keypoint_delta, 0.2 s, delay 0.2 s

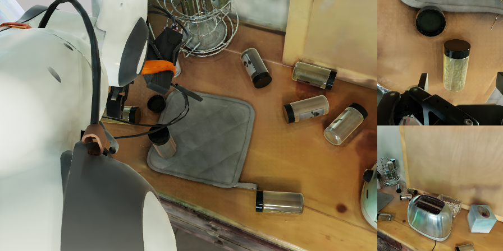R -258 722 421, -29 96 -5, -17 -11 -98, 87. Camera 810, -14 89 43, 99 15 0

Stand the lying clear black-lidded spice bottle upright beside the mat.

R491518500490497497491497506
